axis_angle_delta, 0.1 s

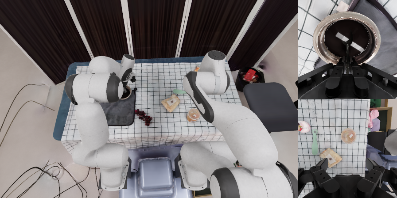R 327 -248 301, -1 1 -100, -100 -2 1, 85. L 497 250 58, -26 33 -91, -79 -61 1, 8. Camera -141 20 1128, 48 0 -88, -1 -100 -1

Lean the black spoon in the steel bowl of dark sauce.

left position: 0.1 -0.1 0.2; rotation: 0.57 0.29 -0.77 0.2; gripper: 0.0
